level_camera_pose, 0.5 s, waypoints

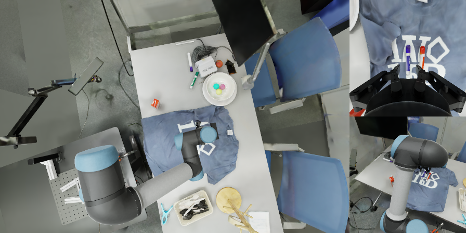R 147 1014 -35, -1 100 0, 20 0 -98, 48. Camera 1084, 0 100 7, 100 0 0
R537753241499600500520500402048

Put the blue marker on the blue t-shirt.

R538724242500600500520500402048
